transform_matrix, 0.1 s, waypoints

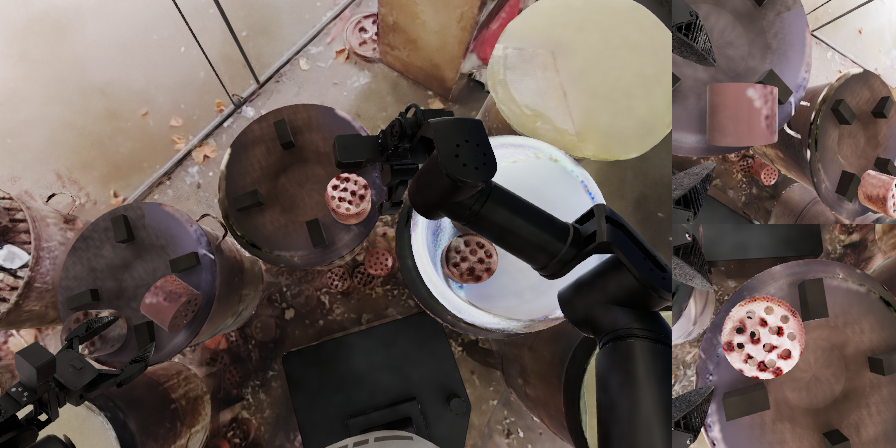R 491 -158 96, 4 31 -95, 99 -14 0, 92. L 349 390 117, 43 -48 -77, -74 -67 0, 92. Camera 275 -87 857, 21 4 -98, -28 -95 -10
right matrix: 0.135 0.990 0.042 0.491 0.941 -0.141 0.307 -0.158 0.310 -0.002 -0.951 0.096; gripper: 0.092
left matrix: 0.515 -0.743 0.428 0.349 -0.570 -0.670 -0.476 0.390 0.640 0.001 -0.768 0.117; gripper: 0.092

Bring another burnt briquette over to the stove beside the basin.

right matrix: 0.135 0.990 0.042 0.493 0.942 -0.141 0.305 -0.155 0.308 -0.002 -0.951 0.087; gripper: 0.091
left matrix: 0.516 -0.741 0.430 0.349 -0.569 -0.672 -0.475 0.391 0.641 0.000 -0.768 0.118
